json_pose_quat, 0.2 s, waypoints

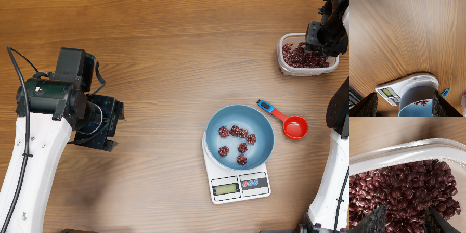R 496 -349 69, 8 2 -100, -29 -96 -4, 31. L 250 167 209, 8 -29 -95, 96 -25 15, 48. Camera 33 42 912, 33 0 -95, -4 -100 -1
{"right": {"position": [0.496, -0.349, 0.069], "rotation": [0.014, -0.988, 0.149, -0.036], "gripper": 0.031}, "left": {"position": [0.250, 0.167, 0.209], "rotation": [0.142, 0.787, 0.597, -0.058], "gripper": 0.048}}

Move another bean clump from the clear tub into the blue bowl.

{"right": {"position": [0.494, -0.346, 0.057], "rotation": [0.004, -0.987, 0.158, -0.017], "gripper": 0.032}}
